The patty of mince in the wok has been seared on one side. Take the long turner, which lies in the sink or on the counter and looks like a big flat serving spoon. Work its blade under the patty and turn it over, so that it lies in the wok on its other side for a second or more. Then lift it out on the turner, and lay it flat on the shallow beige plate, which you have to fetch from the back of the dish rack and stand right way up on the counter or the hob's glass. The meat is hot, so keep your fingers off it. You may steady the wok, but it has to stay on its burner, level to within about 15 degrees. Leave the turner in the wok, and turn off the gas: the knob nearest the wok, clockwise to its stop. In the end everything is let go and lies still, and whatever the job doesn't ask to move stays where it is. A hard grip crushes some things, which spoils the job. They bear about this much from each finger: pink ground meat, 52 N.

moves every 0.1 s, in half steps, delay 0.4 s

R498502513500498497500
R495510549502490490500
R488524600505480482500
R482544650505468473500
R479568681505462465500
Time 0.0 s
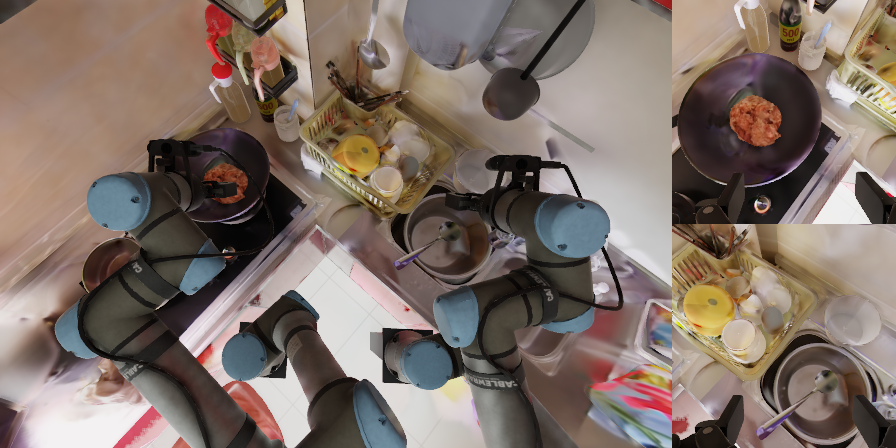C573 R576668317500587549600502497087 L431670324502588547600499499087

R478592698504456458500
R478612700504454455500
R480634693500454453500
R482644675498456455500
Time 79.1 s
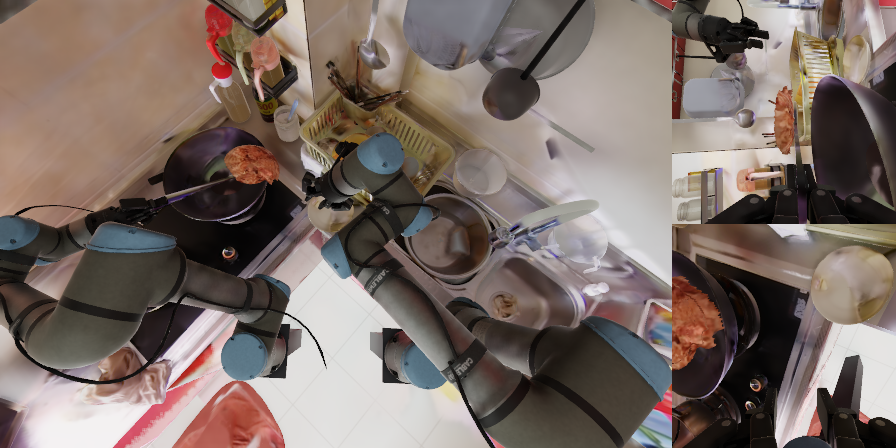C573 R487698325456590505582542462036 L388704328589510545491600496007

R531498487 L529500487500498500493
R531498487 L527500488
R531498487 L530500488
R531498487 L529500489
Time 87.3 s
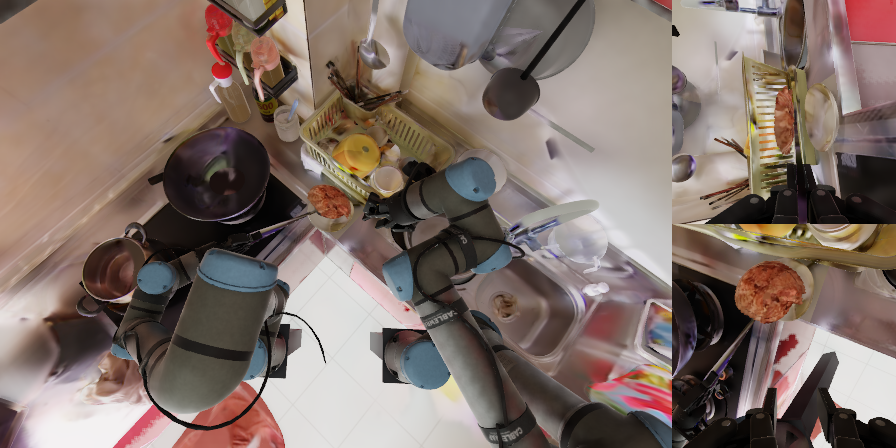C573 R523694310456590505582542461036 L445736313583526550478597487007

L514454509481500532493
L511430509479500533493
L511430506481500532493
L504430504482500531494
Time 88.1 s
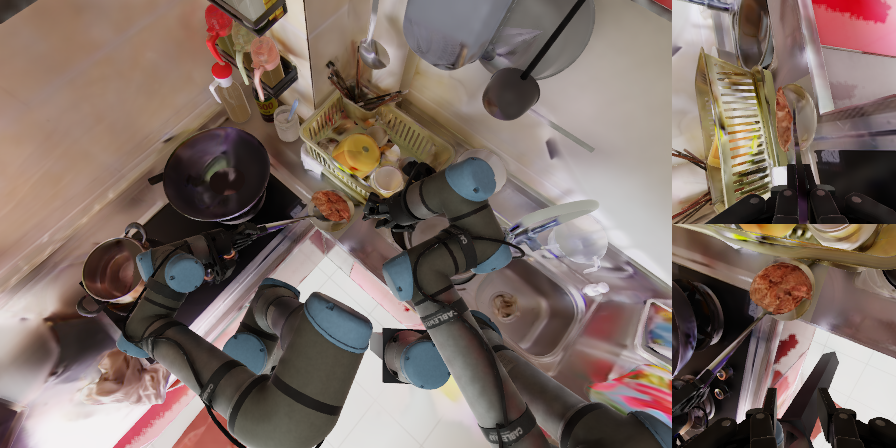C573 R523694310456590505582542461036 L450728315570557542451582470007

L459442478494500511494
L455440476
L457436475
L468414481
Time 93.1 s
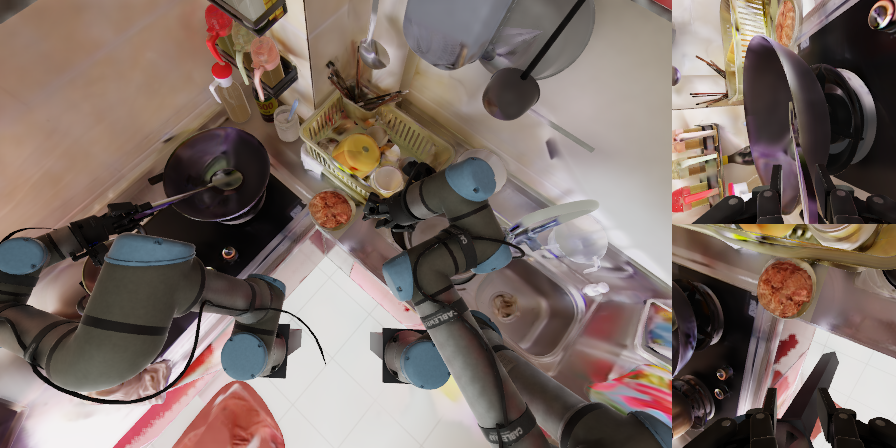C573 R523694310456590505582542461036 L370716326568545558466590471036

L474422447
L498396449
L517378451
L518376452
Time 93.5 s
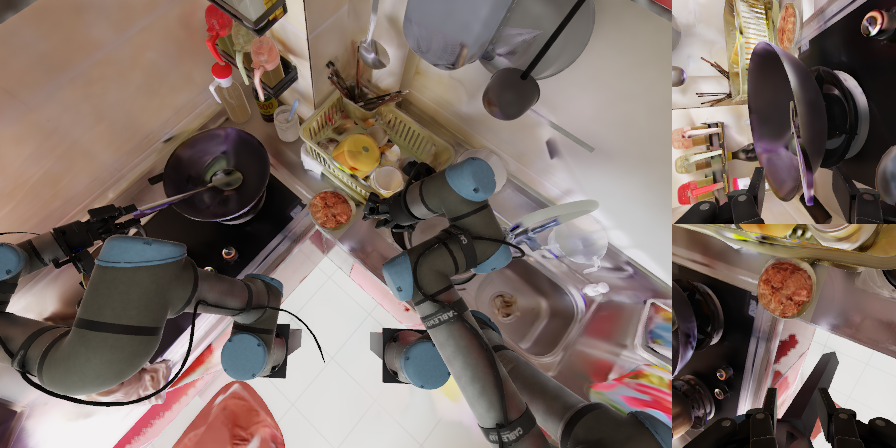C573 R523694310456590505582542461036 L364710320569544558467590471057

L521376452
L521376452
L512422469
L506468486
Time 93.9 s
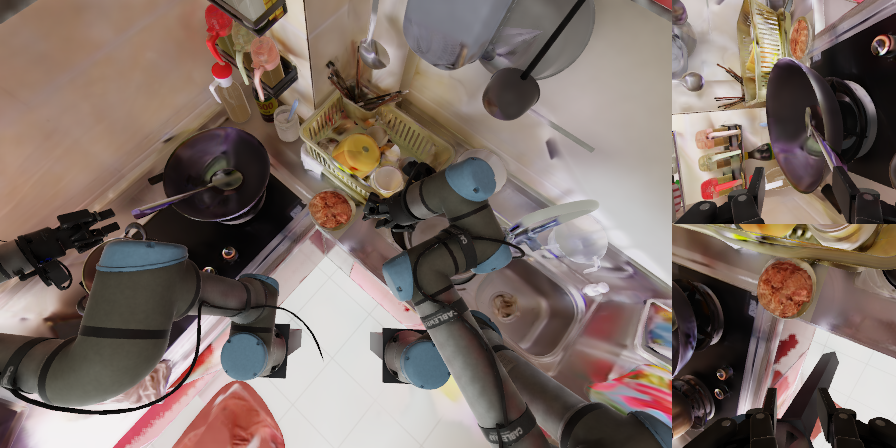C573 R523694310456590505582542461036 L363691311569544558467590471057

hold
hold
hold
hold
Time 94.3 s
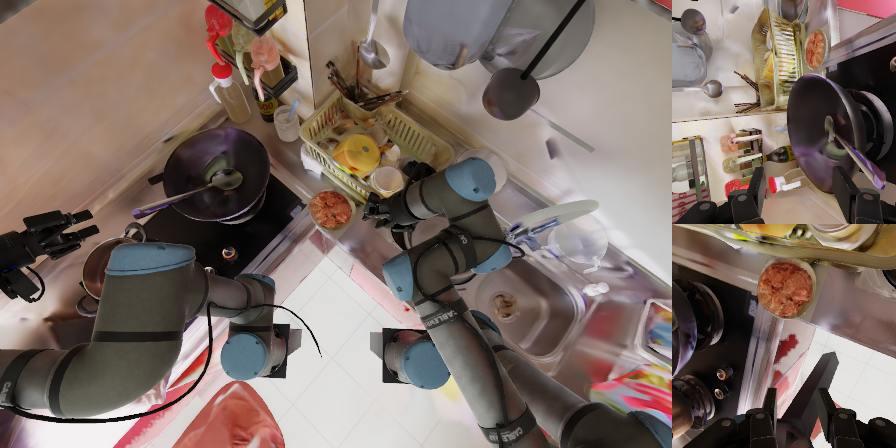C573 R523694310456590505582542461036 L366673304569544558467590471057

L501502499
L507510502497500500500
L514522503490502498500
L524536505483502500500
L532548505477504499500
L541558505473504501500
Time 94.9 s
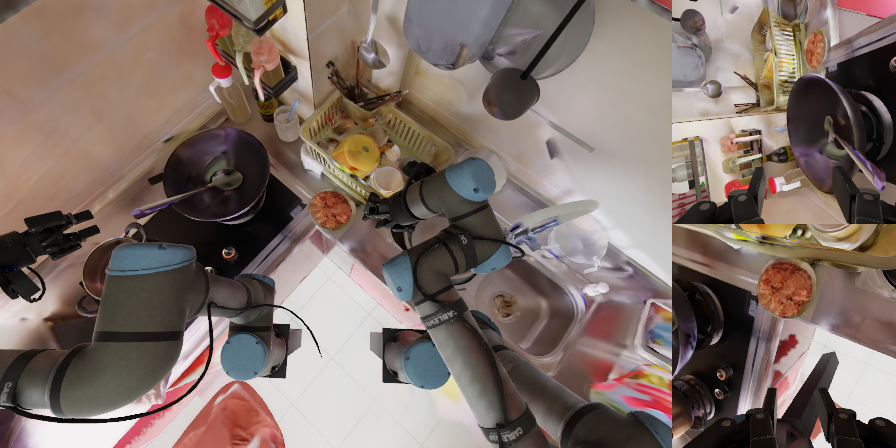C573 R523694310456590505582542461036 L367674304569545558466590471057

L545568507467504501500
L549576505463502502500
L554584504460500505500
L555588503459498506500
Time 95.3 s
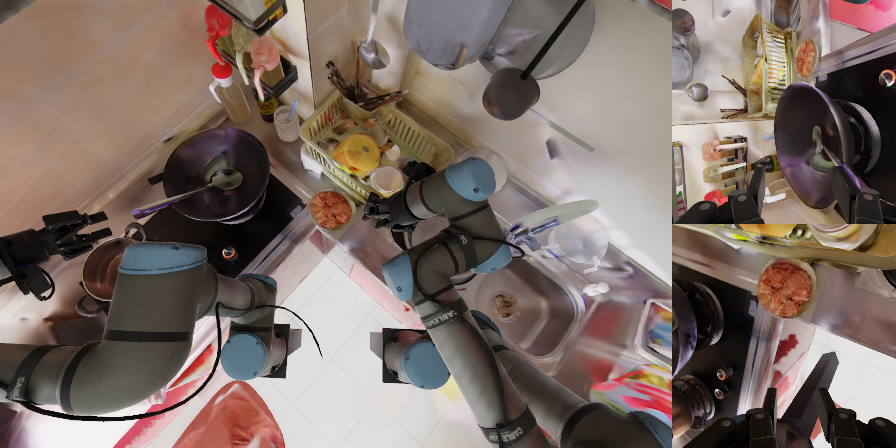C573 R523694310456590505582542461036 L371680305569550551466586462057

L555594500457496510500
L554598498456494512500
L554600496454490516500
L552598494456486520500
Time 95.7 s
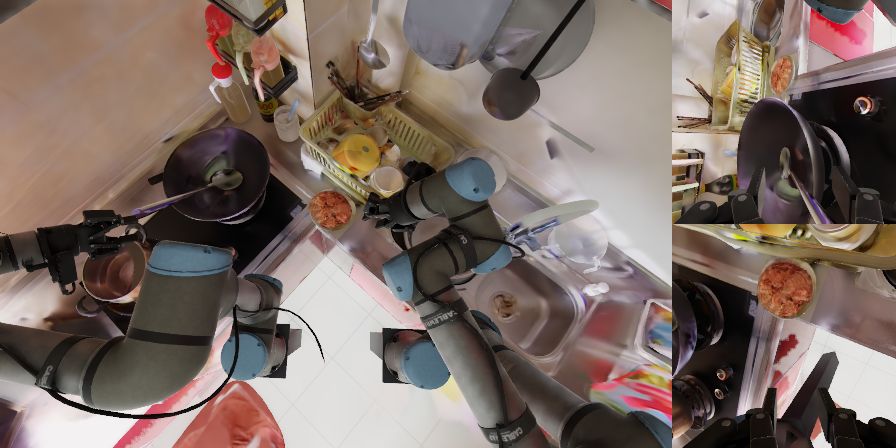C573 R523694310456590505582542461036 L380695305569562538464574443057

L551598493458484523500
L548596490461480526500
L546592490463478527500
L543586487468474530500
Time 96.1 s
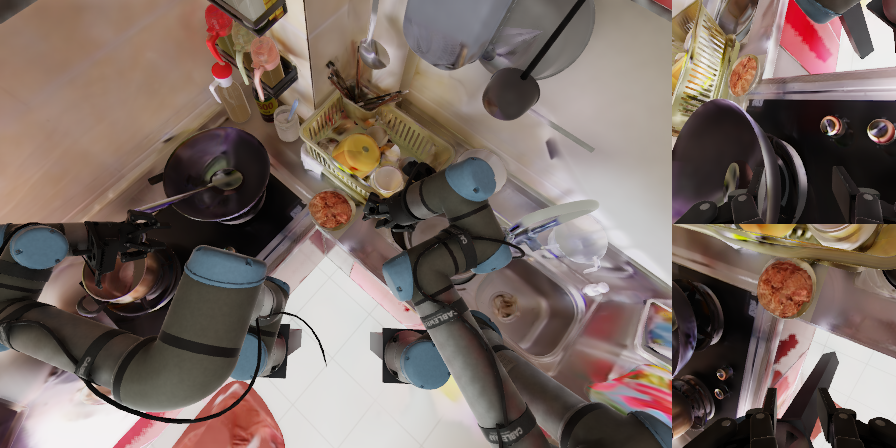C573 R523694310456590505582542461036 L390713305562576521462552424057

L538580488472474529500
L537576487477472531500
L534570487479472531500
L531562487485472531500
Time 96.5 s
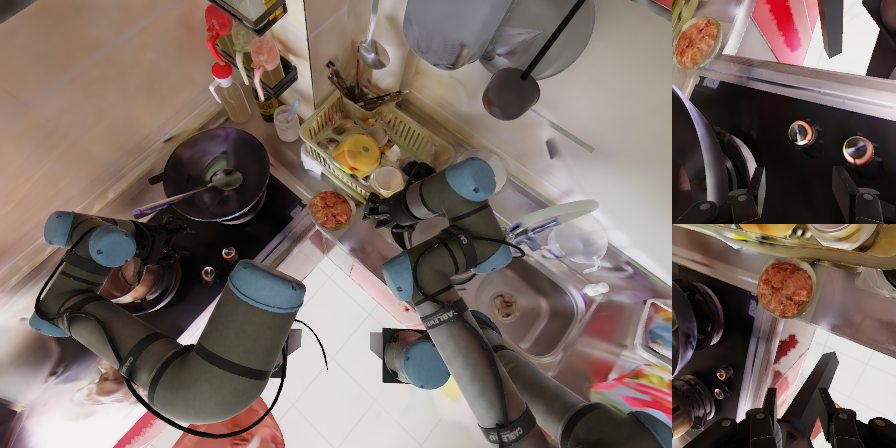C573 R523694310456590505582542461036 L398730303546589507466525409057

L527554485489472529500
L526546486494472528500
L523540486497474525500
L520534489498478521500
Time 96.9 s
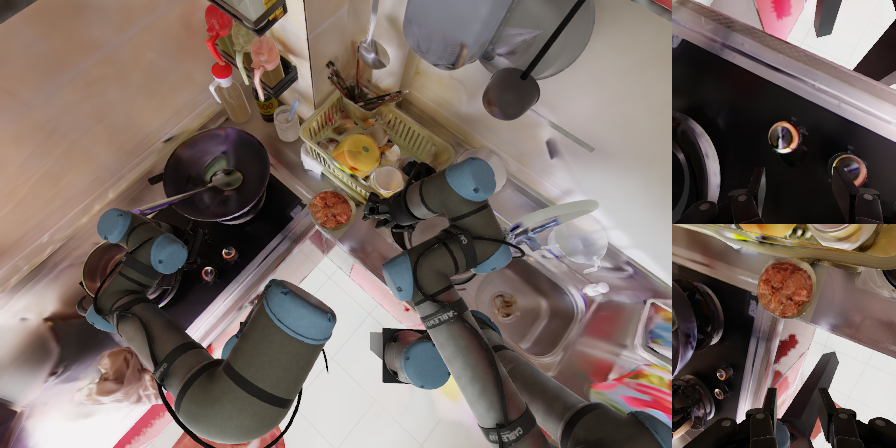C573 R523694310456590505582542461036 L404742301529596501478507403057

L516528490498480518500
L512520492500484514500
L509514495501488513500
L507508496501494507500
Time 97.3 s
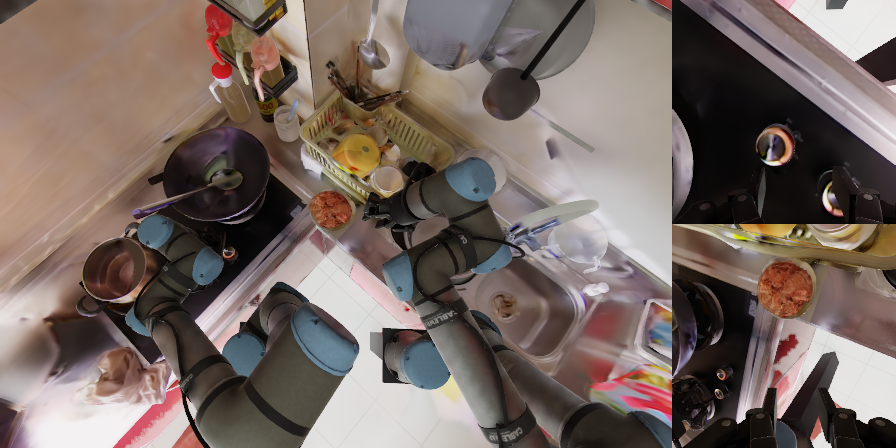C573 R523694310456590505582542461036 L409751298511599499495500400057

L504504499
hold
hold
hold
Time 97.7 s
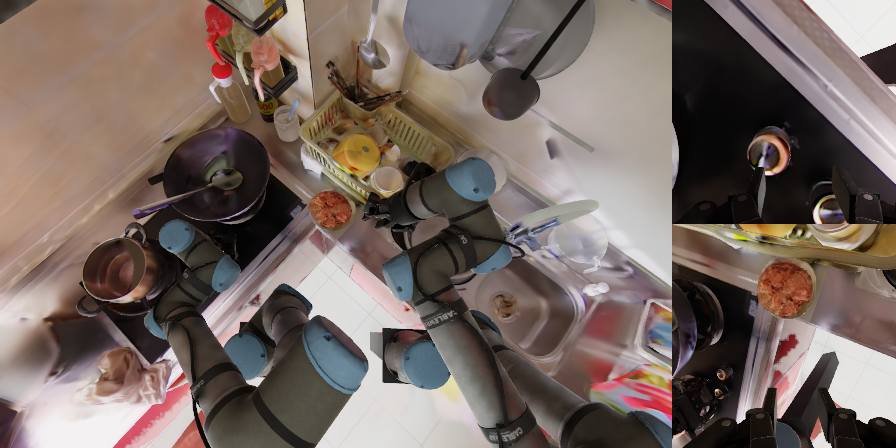C573 R523694310456590505582542461036 L411756297501600500506500400057

hold
L501506510
L502510517
L504512524
L502506520
L501506518
L501508516
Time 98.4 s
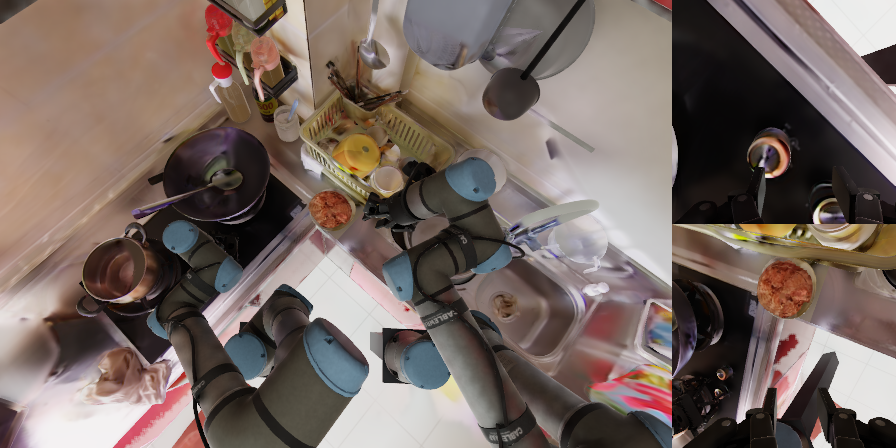C573 R523694310456590505582542461036 L412757297500600500507500400057

L501508516
L500508514
L500506514
L500504508
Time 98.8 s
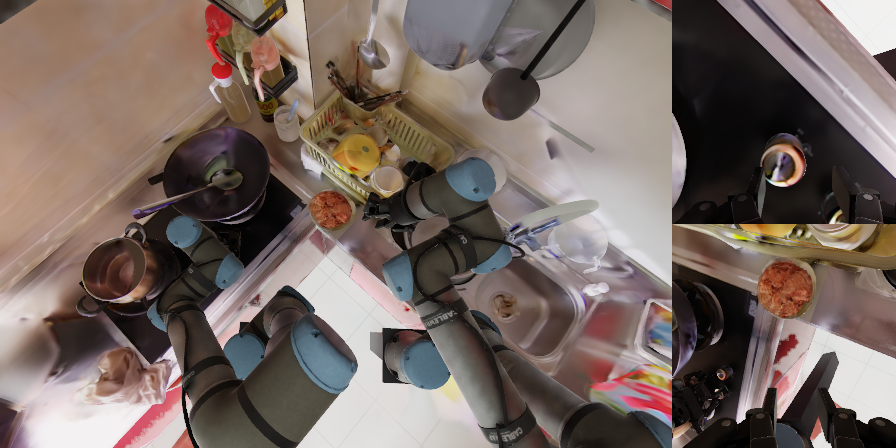C573 R523694310456590505582542461036 L412758301500600500507500400057

L500504506
L499506501
L499510501
L500510500
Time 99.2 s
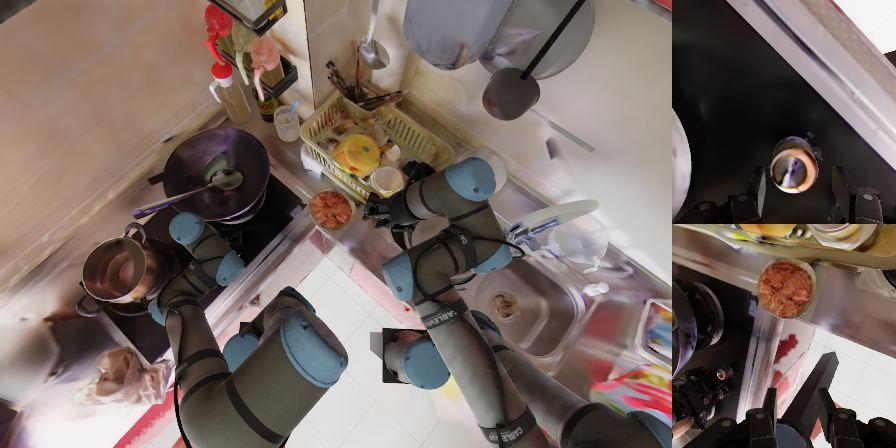C573 R523694310456590505582542461036 L413760303500600500507500400057

L500508503
L501508501
L501506501
L500506500
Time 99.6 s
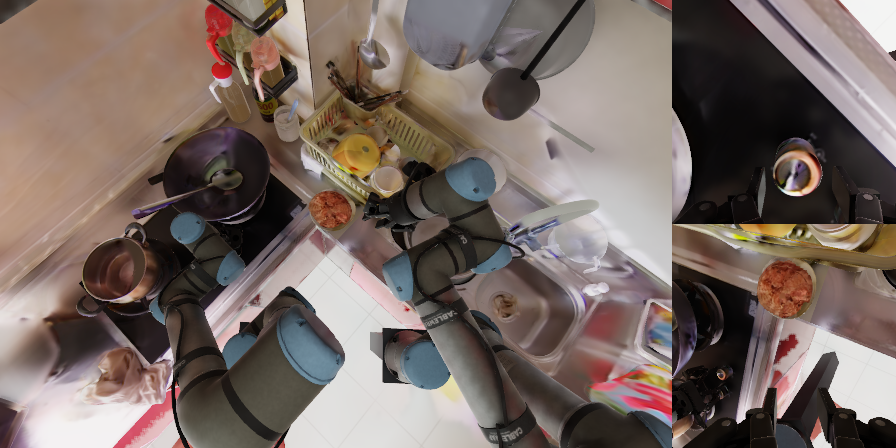C573 R523694310456590505582542461036 L413761303500600500507500400057

L500506500
L500506500
L500506500
L500506500
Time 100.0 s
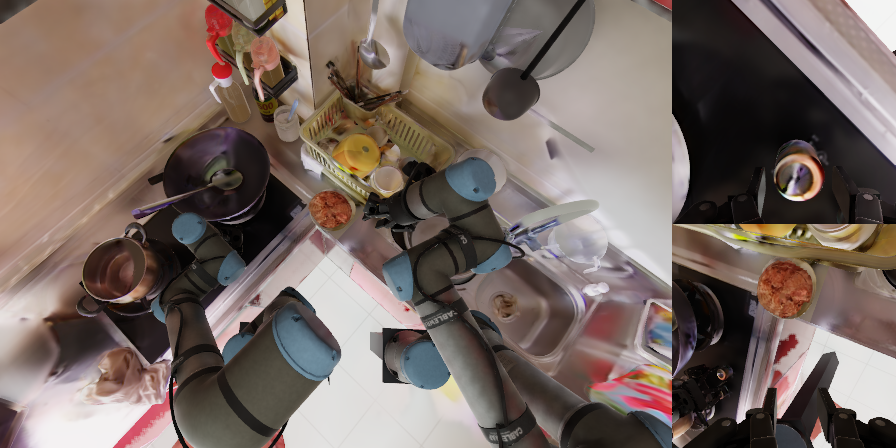C573 R523694310456590505582542461036 L413763304500600500507500400057

L500506500
L500506500
L500506500
L501506499
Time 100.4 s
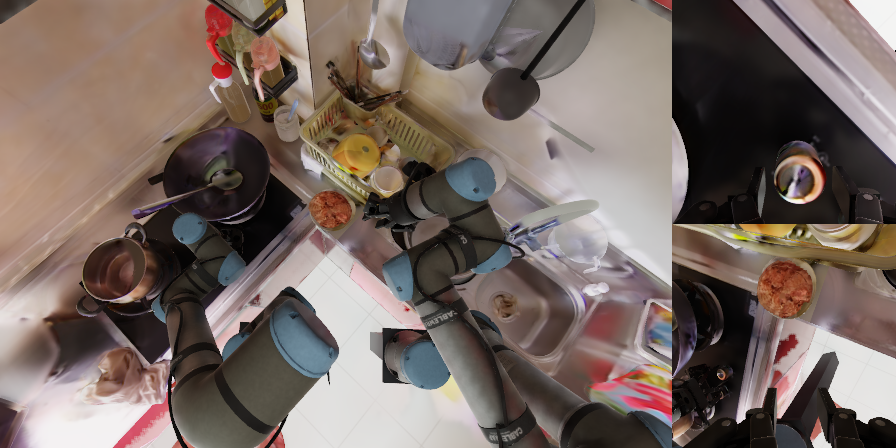C573 R523694310456590505582542461036 L413764304500600500507500400057

L500504500
L500504500
hold
hold
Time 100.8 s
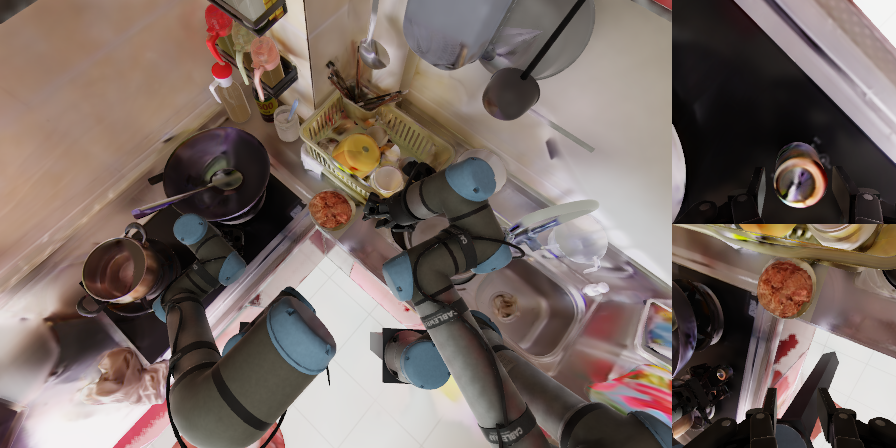C573 R523694310456590505582542461036 L413765304500600500507500400057

hold
hold
L501500499500500500486
L501500499500500500486
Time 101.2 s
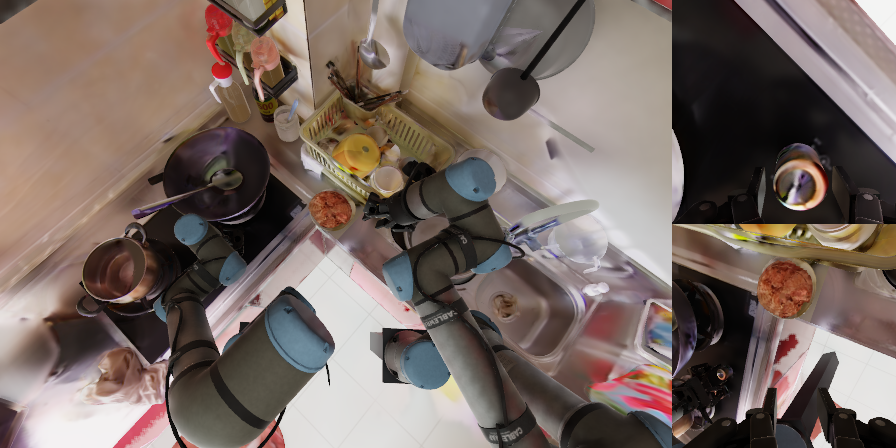C573 R523694310456590505582542461036 L413765304500600500507500400057

L501500499500500500486
hold
hold
hold
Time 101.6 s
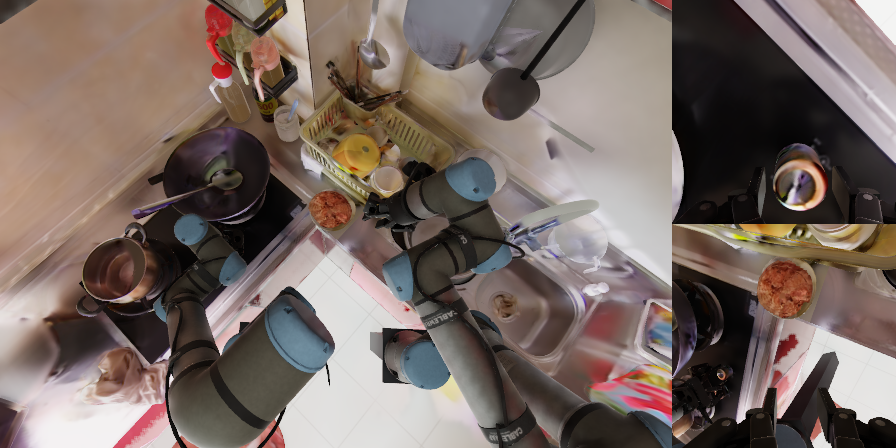C573 R523694310456590505582542461036 L413765304500600500507500400051

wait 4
L500500500500516500500
L500500500500532500500
L500500500500554500500
L499500499500562500500
L499500499500568500500
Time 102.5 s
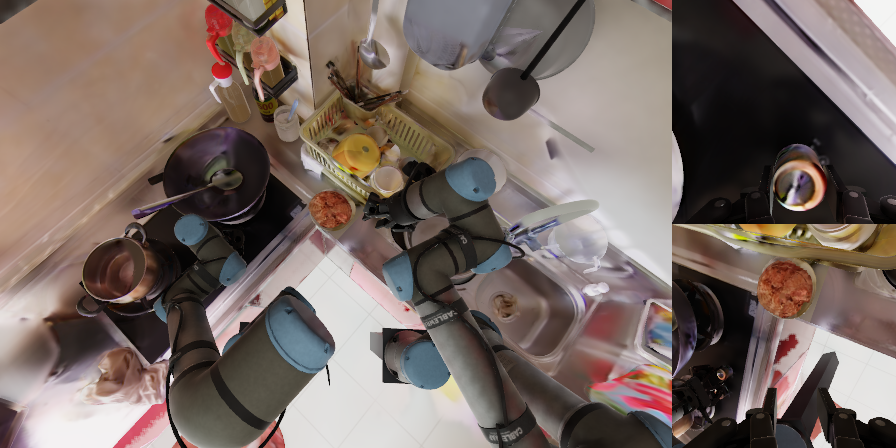C573 R523694310456590505582542461036 L413765304500600500507500400043

L497500500500566500500
L500500500500542500500
L500500500500518500500
hold
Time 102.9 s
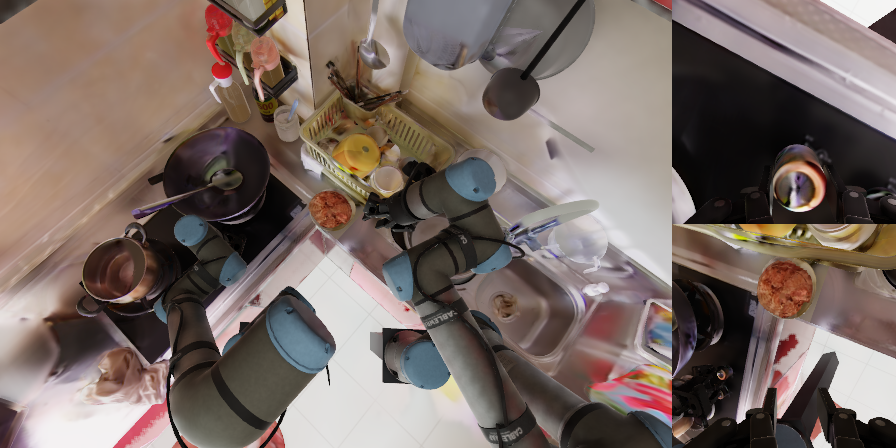C573 R523694310456590505582542461036 L413765304500600500473500404044

hold
L500500500500500500508
L500500500500500500508
L500500500500500500508
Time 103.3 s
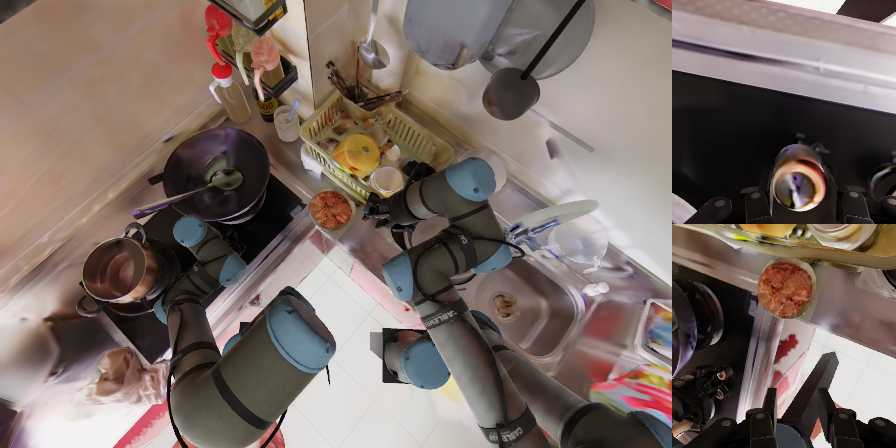C573 R523694310456590505582542461036 L413765303500600500451500413043

hold
hold
hold
hold
hold
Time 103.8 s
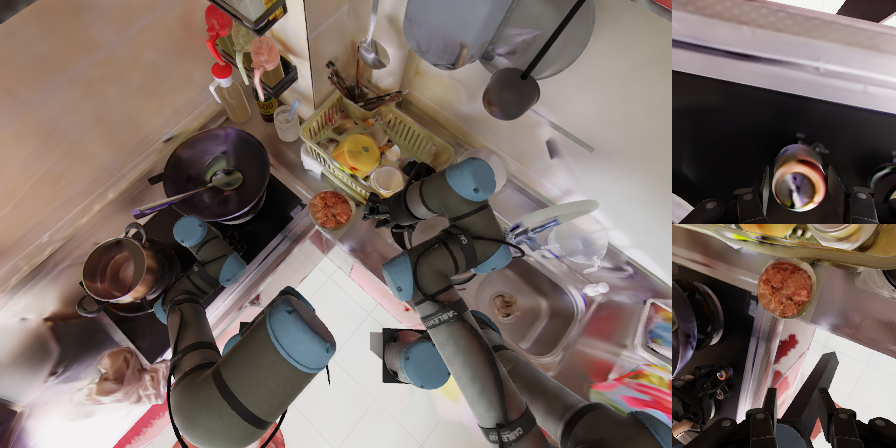C573 R523694310456590505582542461036 L413765303500600500451500413052

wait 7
L500500500500500500491
L500500500500500500491
L500500500500500500492
hold
hold
hold
hold
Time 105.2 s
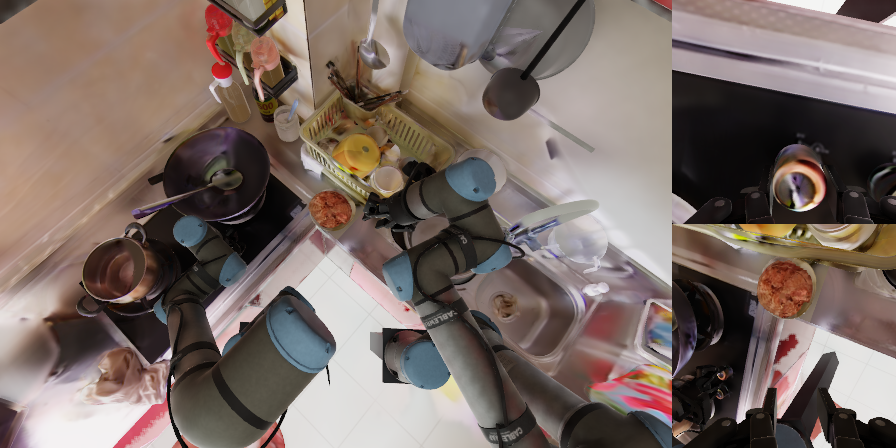C573 R523694310456590505582542461036 L413765303500600500451500413043

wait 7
L500500500500516500500
L500500500500532500500
L500500500500554500500
L499500501500564500500
L499500501500576500500
L499500501500582500500
L499498501500586500500
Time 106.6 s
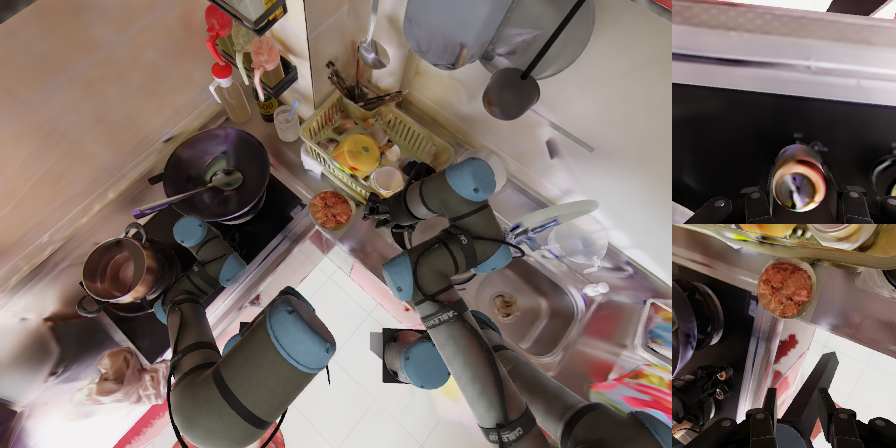C573 R523694310456590505582542461036 L413765303500600500440500420043

L500498503501588499500
L500498503501588499500
L500498503501588499500
L500498503500580500500
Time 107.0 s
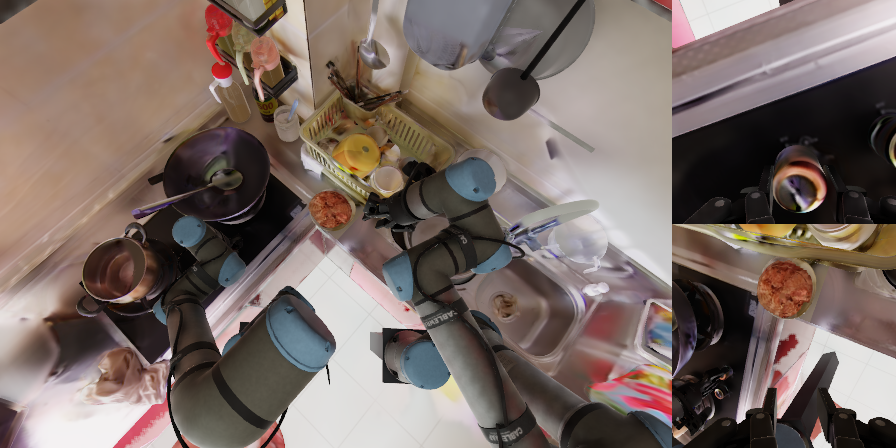C573 R523694310456590505582542461036 L413765303499600500410499456043

L501498504500574500500
L501500504500564500500
L503500503501560499500
L501500501501536499500
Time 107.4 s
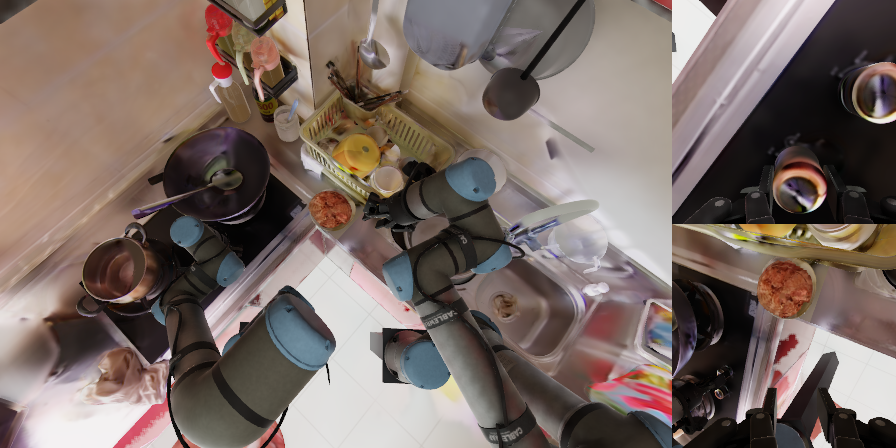C573 R523694310456590505582542461036 L413765303500600500401500511044

L503500503500514497500
hold
hold
hold
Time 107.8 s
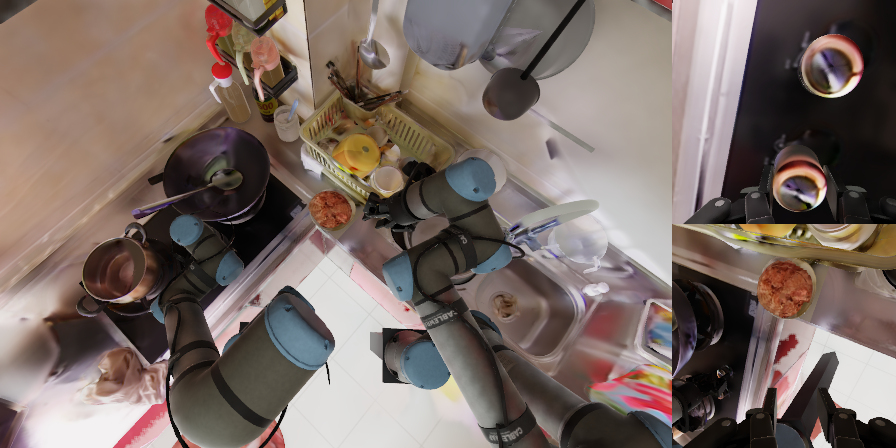C573 R523694310456590505582542461036 L412765303499600500413499549044

hold
L501500501500502500507
L501500501500502500507
L501500501500500500507
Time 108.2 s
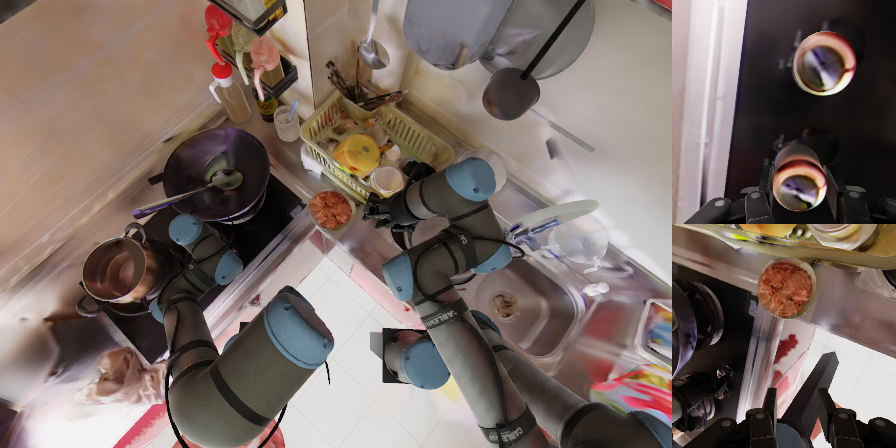C573 R523694310456590505582542461036 L412765303500600500414500551044

hold
hold
hold
hold
hold
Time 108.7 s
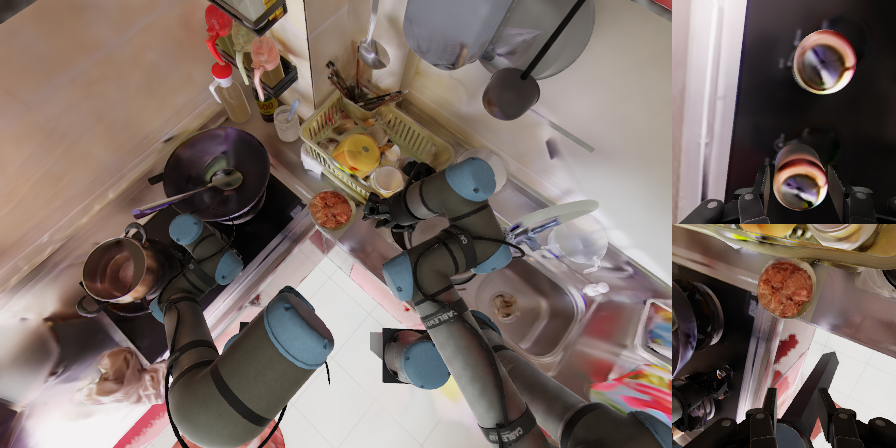C573 R523694310456590505582542461036 L413765303500600500414500551051

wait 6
L500500500500500500492
L500500500500500500492
L500500500500500500492
hold
hold
hold
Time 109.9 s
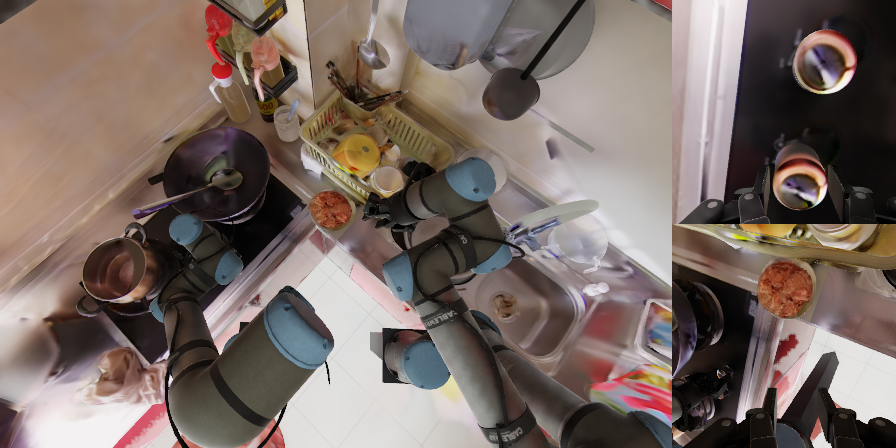C573 R523694310456590505582542461036 L413765304500600500414500551047

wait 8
L501500499500516500500
L501500499500532500500
L501500499500554500500
L501500499500560500500
L501500499500566500500
L501500499500566500500
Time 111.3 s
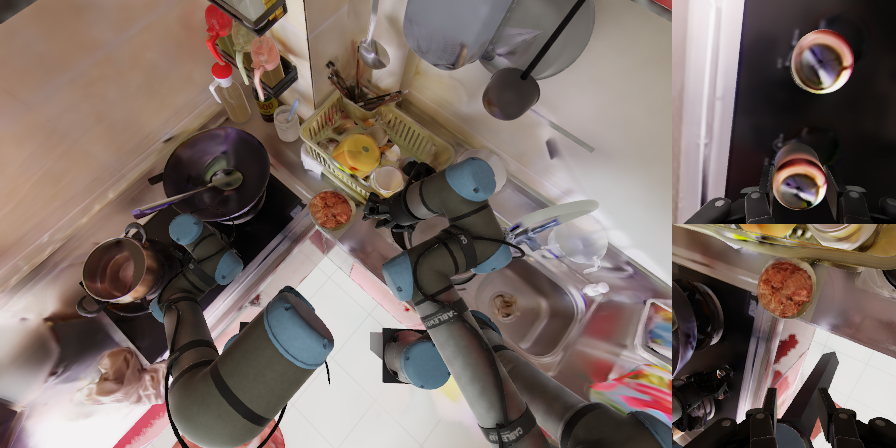C573 R523694310456590505582542461036 L413765304500600500417500556044

L501500499500562500500
L501500499500558500500
L500500500500500500500
L500500500500500500500
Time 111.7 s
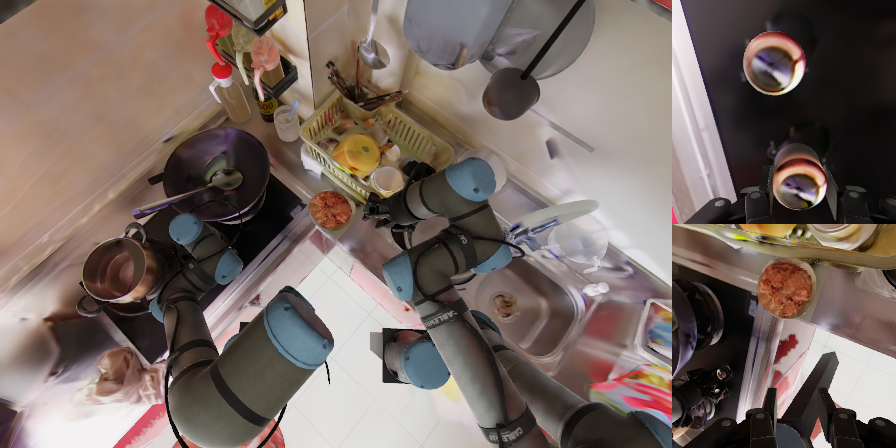C573 R523694310456590505582542461036 L413765304500600500443500582044

L499502501500514500500
L494510506500516500500
L493508504501516501500
L497502500501516501500
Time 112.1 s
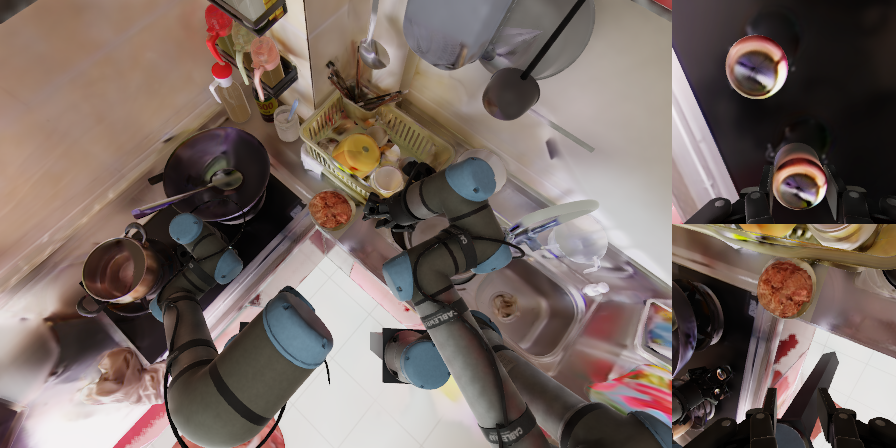C573 R523694310456590505582542461036 L413765304500600500450500586044

L497500497501514501500
L496502498499512501500
L502494493501508501500
L499492493500510503500
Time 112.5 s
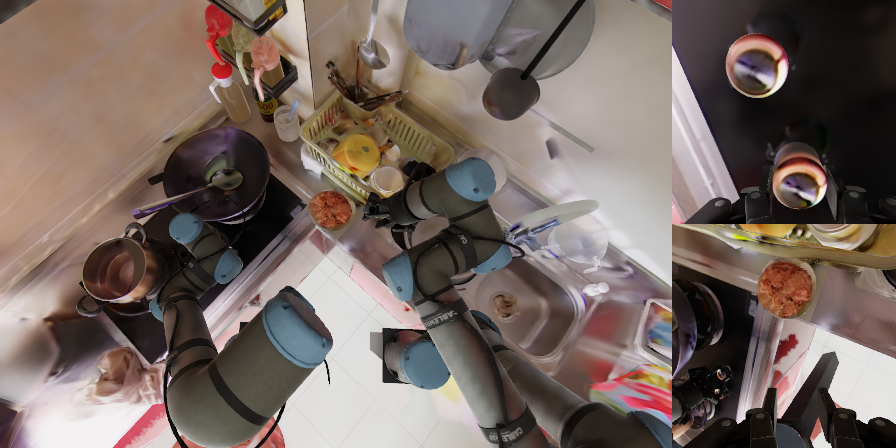C573 R523694310456590505582542461036 L413765304500600500450500587044

L494498497500512503500
L497486491501512504500
L496486493501512504500
L492494494501514504500
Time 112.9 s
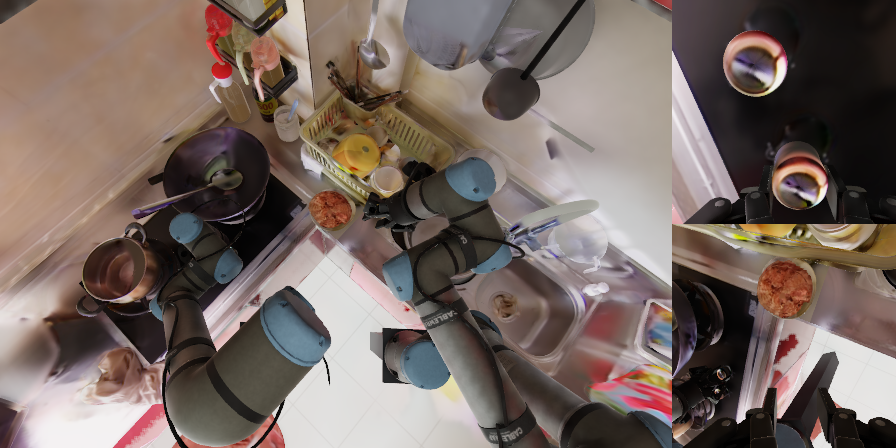C573 R523694310456590505582542461036 L413766304501600500451501587044

L492490494503514506500
L490490493503516506500
L490490493503512506500
L490488493503512506500
